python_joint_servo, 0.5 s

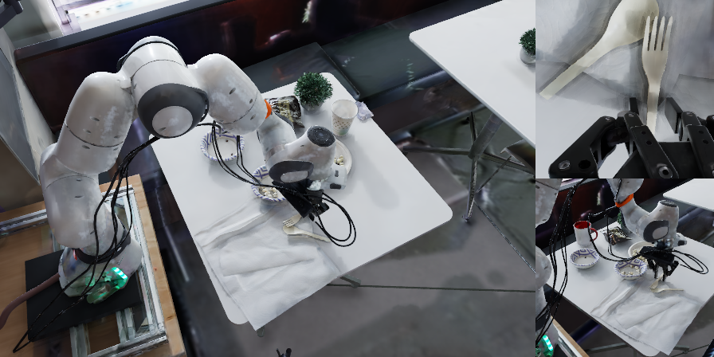R joints 4 33 -7 -120 7 153 -24, 570 -32 17, -1 0 -100, -28 96 0, 36. Camera 219 -604 1115, 21 54 -82, 93 -36 0
arm.servo_j([0.069, 0.573, -0.116, -2.101, 0.129, 2.669, -0.413])
arm.gripper.move(0.036)

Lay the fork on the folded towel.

arm.servo_j([0.066, 0.587, -0.113, -2.092, 0.131, 2.674, -0.415])
